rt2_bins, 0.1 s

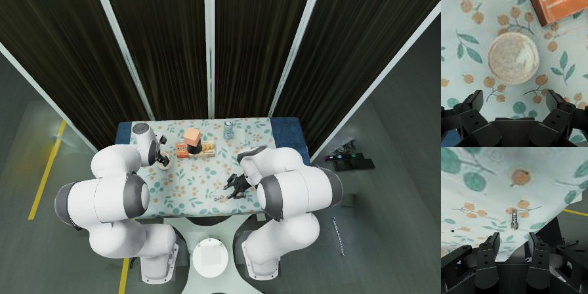R 254 -96 72, -21 68 -71, -95 -30 0, 40. L 414 277 113, -2 1 -100, -34 -94 0, 85. Camera -106 -23 1238, 47 -3 -88, -3 -100 2

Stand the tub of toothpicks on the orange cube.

0 128 128 128 128 128 128 134 128 128 128 128 128 128 1
